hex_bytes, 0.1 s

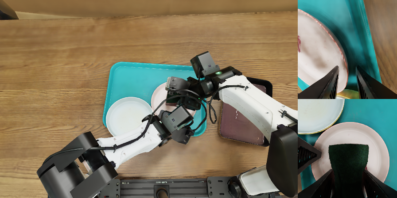R 103 706 242, -42 90 7, 21 3 98, 45. L 52 759 164, 13 93 35, -38 37 -85, 26. Camera 788, -2 95 33, 100 2 0

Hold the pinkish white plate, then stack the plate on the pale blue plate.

7E27F68428008008008D87F57FD8048067EA803FFF
